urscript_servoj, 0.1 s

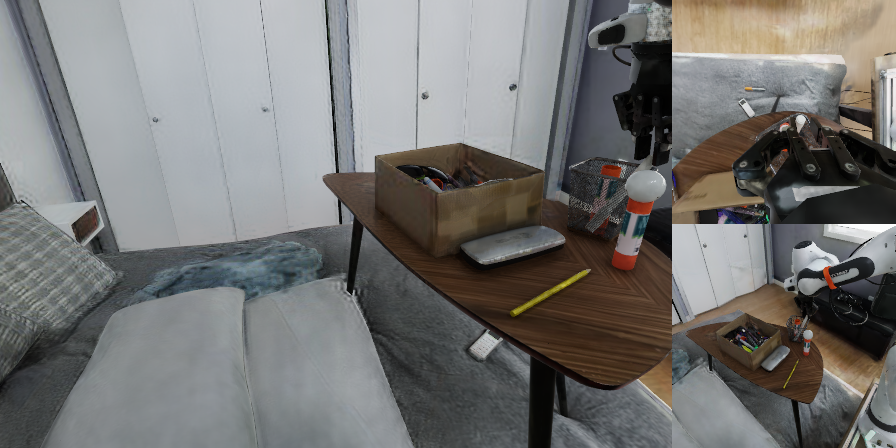R joints 16 -17 -28 -131 -22 118 -83, 458 -162 132, -1 -20 -98, -99 13 -1, 28. Camera 35 478 319, 87 -26 -42, -31 -95 -5
servoj([0.2728, -0.2951, -0.4881, -2.2874, -0.3800, 2.0620, -1.4401])
rq_move(173)

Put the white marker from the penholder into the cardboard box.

servoj([0.2737, -0.2725, -0.4974, -2.2728, -0.3768, 2.0626, -1.4676])
rq_move(174)
